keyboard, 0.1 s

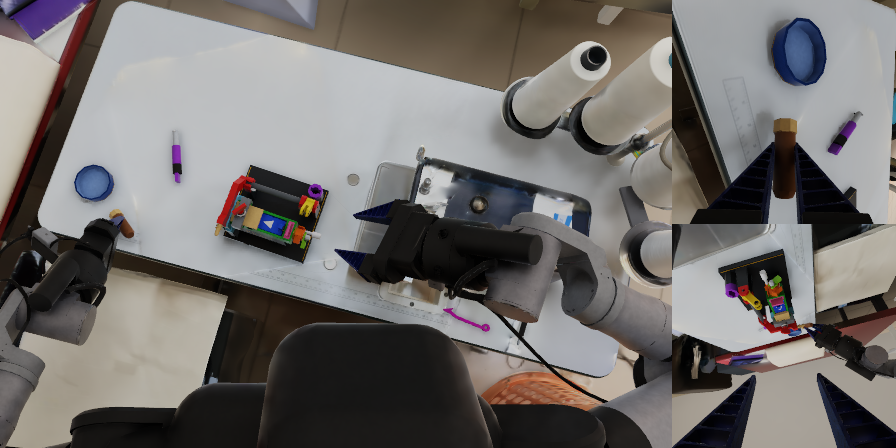R 22 875 144, -68 70 22, -45 -17 -87, 63. L -427 1120 207, 3 74 67, 36 -64 68, 21. Camera 1159, 0 98 18, 100 0 0

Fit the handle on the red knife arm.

L> d1 r1 q3 l3 x21
